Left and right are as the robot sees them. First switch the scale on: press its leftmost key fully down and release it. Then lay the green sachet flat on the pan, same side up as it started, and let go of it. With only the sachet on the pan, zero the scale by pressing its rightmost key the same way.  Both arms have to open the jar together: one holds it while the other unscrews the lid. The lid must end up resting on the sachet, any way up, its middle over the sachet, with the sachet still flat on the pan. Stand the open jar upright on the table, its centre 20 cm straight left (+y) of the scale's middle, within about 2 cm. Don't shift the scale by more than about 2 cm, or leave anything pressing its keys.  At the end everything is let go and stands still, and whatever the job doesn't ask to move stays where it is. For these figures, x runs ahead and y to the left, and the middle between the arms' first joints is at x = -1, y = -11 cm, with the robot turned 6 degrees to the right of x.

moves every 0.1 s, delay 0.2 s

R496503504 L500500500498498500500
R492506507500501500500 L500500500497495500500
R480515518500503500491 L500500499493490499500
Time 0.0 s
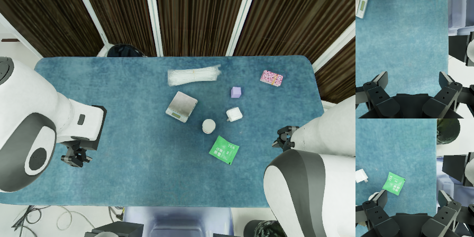C568 R568638270501600499491499400085e557554153 L444638284500600501489501401085e432554166

R468524529500505499491 L500500498490485498500
R452536541499507499484 L500500498485480497500
R442544550498509500490 L501500499483476495500
R435549557497510500483 L502499500480473493500
R433550561497511500490 L502499501479471492500
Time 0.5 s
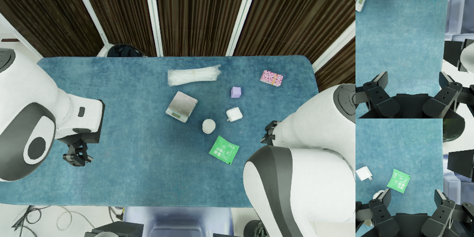C568 R558645278503600502487502401066e556550163 L443638283502600491506491401085e433552172

R433551563497511501482 L502499501479470490500
R432551564497511501490 L502499502479469488500
R433551565497511501482 L503499501480469487500
R434552566497511500490 L503498501481469485500
R435552567498511499482 L503497501482470484500
